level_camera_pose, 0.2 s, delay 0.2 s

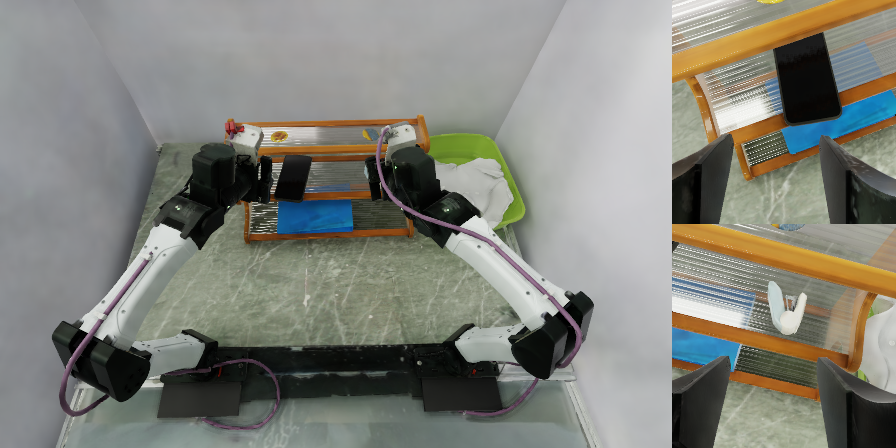R 128 648 538, -19 39 90, 96 -12 26, 61. L -167 648 529, 26 41 88, 95 3 -30, 62. Camera 956, 1 85 53, 100 -2 0
R532662384481539590596488526061 L458662382526541588595503470062

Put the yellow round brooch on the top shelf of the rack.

R532654384480530593597492524062 L459654382527531591596502471062
